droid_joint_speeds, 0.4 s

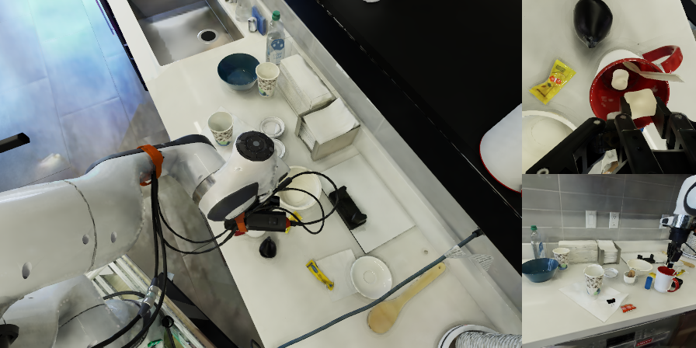R joints -7 -13 -2 -146 1 132 -46, 424 -62 145, -2 2 -100, -62 79 3, 22. Camera 224 -262 927, 34 29 -89, 65 -76 0

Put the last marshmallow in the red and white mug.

[-0.01, 0.00, 0.00, 0.00, 0.01, 0.00, -0.01, 0.73]
